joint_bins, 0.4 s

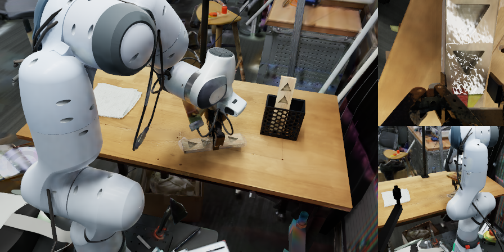R joints 2 5 -22 -140 3 145 38, 457 -169 55, 0 1 -100, 88 48 1, 54. Camera -300 -320 805, 71 23 -66, 30 -95 1

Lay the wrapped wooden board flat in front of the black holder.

117 146 121 150 140 121 140 41
